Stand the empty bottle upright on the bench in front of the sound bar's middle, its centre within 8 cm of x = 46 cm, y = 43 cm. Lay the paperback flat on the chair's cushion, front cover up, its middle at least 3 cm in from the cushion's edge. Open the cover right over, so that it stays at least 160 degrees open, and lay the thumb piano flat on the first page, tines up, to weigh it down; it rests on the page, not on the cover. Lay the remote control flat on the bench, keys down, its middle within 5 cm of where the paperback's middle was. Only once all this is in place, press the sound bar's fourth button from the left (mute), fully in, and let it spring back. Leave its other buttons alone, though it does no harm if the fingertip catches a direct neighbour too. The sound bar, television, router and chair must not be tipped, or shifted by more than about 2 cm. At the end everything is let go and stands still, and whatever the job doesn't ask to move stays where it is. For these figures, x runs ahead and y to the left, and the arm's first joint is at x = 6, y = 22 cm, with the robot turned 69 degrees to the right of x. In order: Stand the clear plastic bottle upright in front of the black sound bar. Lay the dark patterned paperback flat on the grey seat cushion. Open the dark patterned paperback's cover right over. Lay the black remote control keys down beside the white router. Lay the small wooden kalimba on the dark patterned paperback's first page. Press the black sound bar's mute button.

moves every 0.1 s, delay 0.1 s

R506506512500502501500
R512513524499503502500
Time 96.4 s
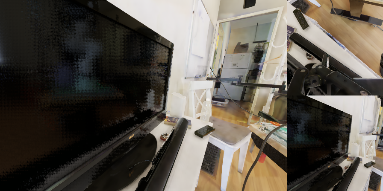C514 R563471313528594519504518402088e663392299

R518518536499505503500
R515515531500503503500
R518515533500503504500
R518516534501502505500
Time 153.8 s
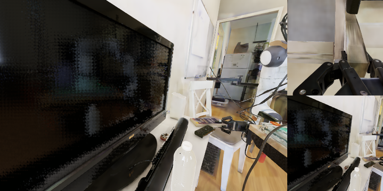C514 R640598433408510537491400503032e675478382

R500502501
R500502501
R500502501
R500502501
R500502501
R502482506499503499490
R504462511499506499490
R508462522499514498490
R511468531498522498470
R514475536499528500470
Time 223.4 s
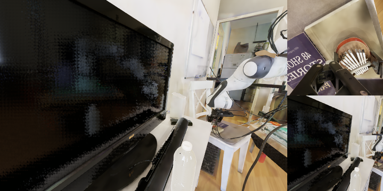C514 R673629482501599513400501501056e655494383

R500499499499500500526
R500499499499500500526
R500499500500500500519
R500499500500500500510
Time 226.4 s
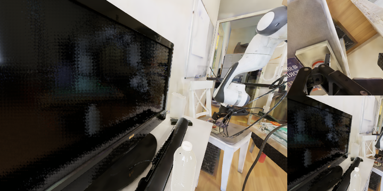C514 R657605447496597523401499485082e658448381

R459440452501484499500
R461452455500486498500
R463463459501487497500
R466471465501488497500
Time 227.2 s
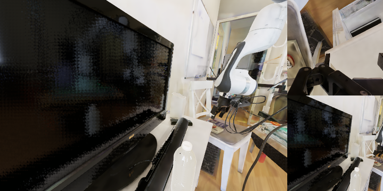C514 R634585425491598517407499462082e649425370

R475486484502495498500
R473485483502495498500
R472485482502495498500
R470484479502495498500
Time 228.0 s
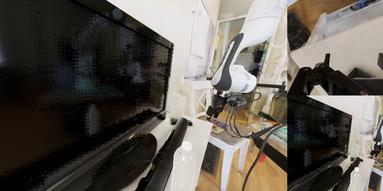C514 R616580411491599514413499450082e636419363

R477487485502496499500
R475486483502496499500
R474485483501496499500
R470484480501495498500
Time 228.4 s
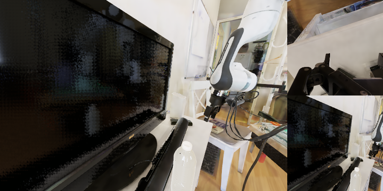C514 R607578404491599513417500445082e630416359

R475486484501496499500
R473486482500495499500
R472486481500495499500
R469485479500495499500
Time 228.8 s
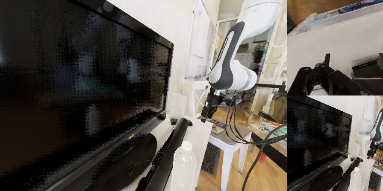C514 R598576397492599512420501440082e623414353

R475487484500496499500
R472486482500496499500
R471486481500495499500
R466485478499495500500e487489471
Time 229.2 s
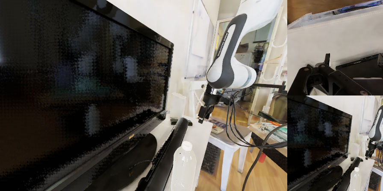C514 R589573391493599510424501435082e618411346

R473487483500496500500e492491478
R472488483500496500500
R471488482500495499500
R466488479499494499500
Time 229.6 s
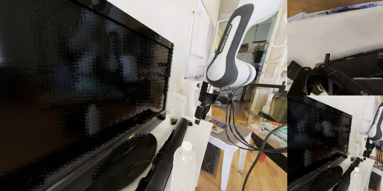C514 R580571384493599508427501431082e614409339

R471489484500495500500
R466491485500495500500
R464493486500495500500
R459494484499494499500
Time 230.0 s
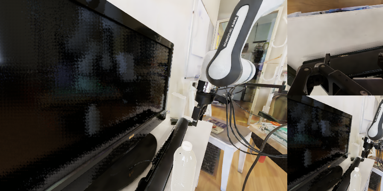C514 R572569376494600507431501427082e610408332

R465495489500495500500
R463497489500495500500
R462500489500495499500
R457502487499495499500
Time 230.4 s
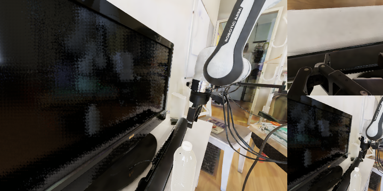C514 R563568370495600505435500424082e607408327

R463504492500496499500
R461508491500496499500
R459511491500496498500
R454512489500495498500
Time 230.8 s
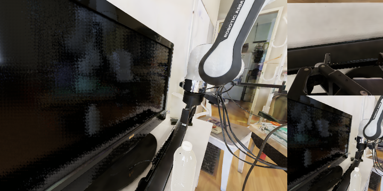C514 R553568364495600503439499421082e604409324

R461511494501496499500
R460512493501496499500
R458514492500496498500
R455514490500496498500
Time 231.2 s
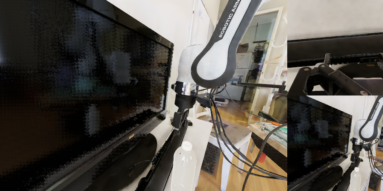C514 R543570358497600501442499419082e599412321

R460513493500496498500
R463513495501497499500
R467512497501497499500
R470511498
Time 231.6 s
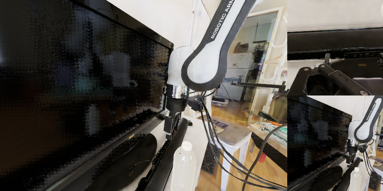C514 R534572354498600500445499417082e595416319

R472509498501498499500
R475508499
R478508500501498499500
R480507501
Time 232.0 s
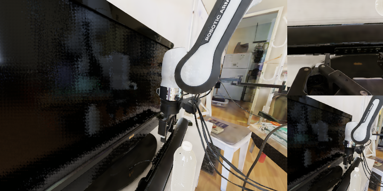C514 R529573352499600500446499416082e592418318

R481507501
R482507501501498500500
R482507500
R484506501
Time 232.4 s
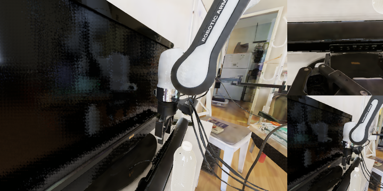C514 R526574351500600500447500415082e590420317

R486505502
R488505503
R490504503
R490504503
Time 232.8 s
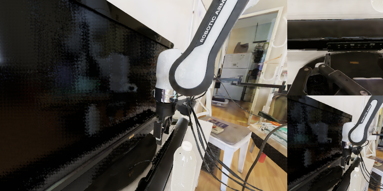C514 R524575350500600500447500415082e589421317

R492504503
R494503502
R497502501
hold
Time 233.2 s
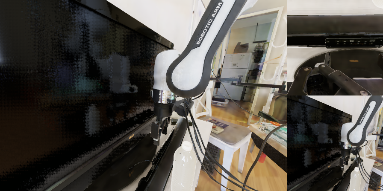C514 R522576351500600500448500415082e588422317

hold
hold
hold
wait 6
R501499500500500500460
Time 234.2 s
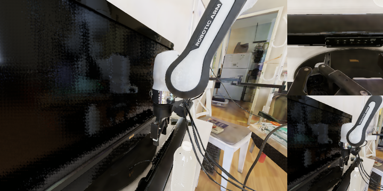C514 R522576351500600501448500415082e588423317

R501499500500500500460
R501499500500500500460
R501499500500500500460
R501499500499500500460
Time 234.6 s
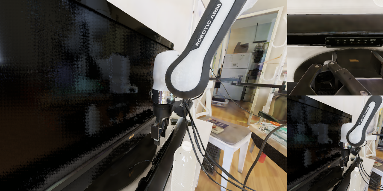C514 R522576351500600501448500415056e588423317

R501499500499500500460
R501499500500500500460
R501499500500500500467
R501499500500500500476
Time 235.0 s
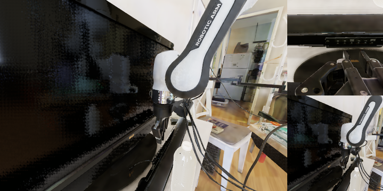C514 R522576351500600500448500415019e588423317

R501499500500500500485
R501499500500500500494
hold
hold
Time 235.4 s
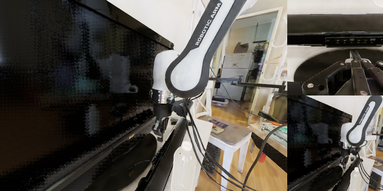C514 R522576351500600500448500415000e588422317

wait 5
R500505499
R500510498
R500514498
R499516498
R498516498
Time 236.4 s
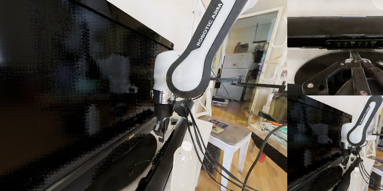C514 R523576351501600500448501415000e588422317

R497517497
R496516498
R496516498
R496517498
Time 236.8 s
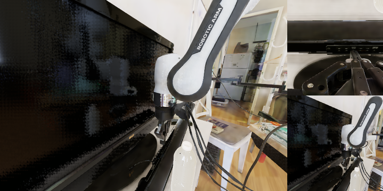C514 R525579350502600500448501415000e587424317

R495515499
R495512500
R494510500
R493509501
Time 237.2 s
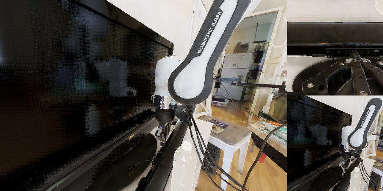C514 R525580349503600500448501414000e586425317

R493509501
R493509501
R495509500
R497508500
R499507499
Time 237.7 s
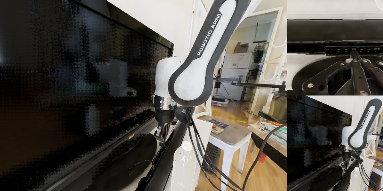C514 R524581350500600501448501415000e586425318

R500506498
R501505498
R502504498
R503504497
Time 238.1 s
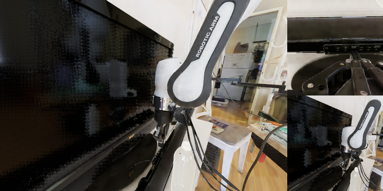C514 R523581350499600501447500415000e586426318

R503503497
R503503497
R504503497
R504503497
R504503497
R504503497
R502480499499499499540
R500457501499499499540
R506435501499499499540
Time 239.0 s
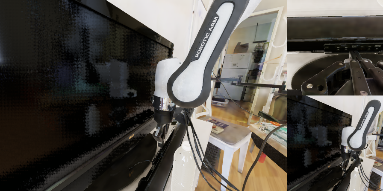C514 R523582351499600501447500415003e585426318

R512417502499499499540
R515428501500499499539
R517446498500499499531
R516467496500500498522
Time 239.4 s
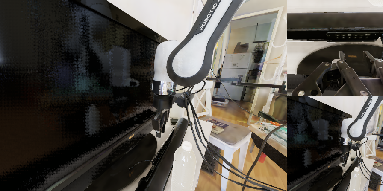C514 R522566352498600500448499415042e592417316

R514481497501500498514
R511486499501500498505
R508486500
R506485500
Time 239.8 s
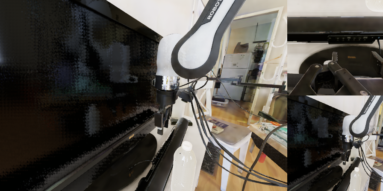C514 R524563351500600500448499414060e596414315

R504487500
R502491500
R501496500
hold
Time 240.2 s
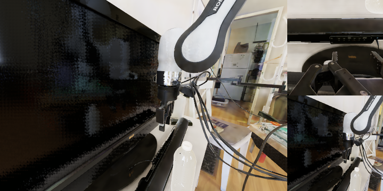C514 R526559351500600500448500415060e598411315

R499503500
R499503500
R498503501
R498503501
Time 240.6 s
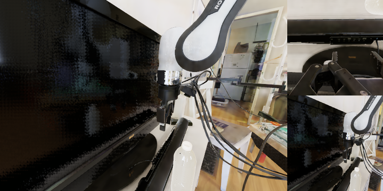C514 R526559350500600500448500415060e599411315

R498503501
R498503501
R498503501
R498502501
R497502501
R497501501
R496500501
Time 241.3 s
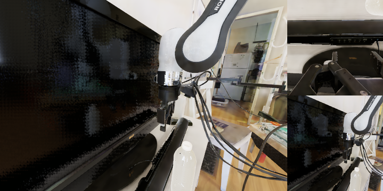C514 R526560350501600500448500415060e599411315

R496500501
R497500501
hold
hold
hold
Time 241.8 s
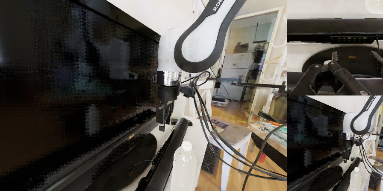C514 R526560351500600500448500415060e598411315

hold
hold
hold
hold
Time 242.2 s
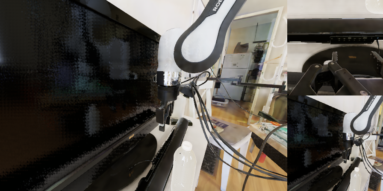C514 R526560351500600500448500415060e598412315

hold
hold
hold
hold
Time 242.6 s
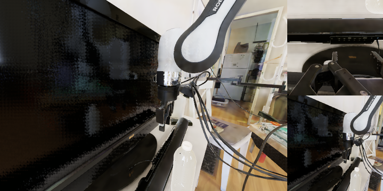C514 R526560351500600500448500415060e598412315

hold
hold
hold
hold
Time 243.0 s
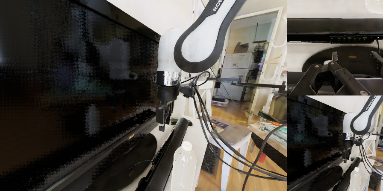C514 R525560351500600500448500415060e598412315

done
